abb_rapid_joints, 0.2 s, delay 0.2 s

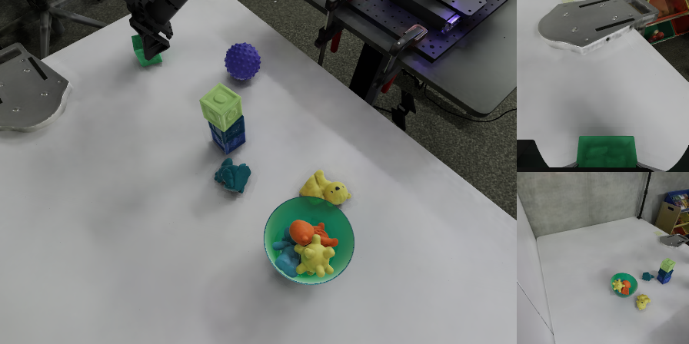R joints -40 170 134 -3 -12 -8, 539 -410 27, 73 -33 -60, -43 -90 -2, 45. Camera 756 258 627, -29 -34 -89, -75 66 -1
MoveAbsJ [-39.8,169.8,134.2,-2.6,-12.4,-7.9], vmax, fine, tool0;
g_MoveTo 45.1;

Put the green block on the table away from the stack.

MoveAbsJ [-39.8,171.5,135.9,-2.2,-12.5,-8.0], vmax, fine, tool0;
g_MoveTo 35.1;
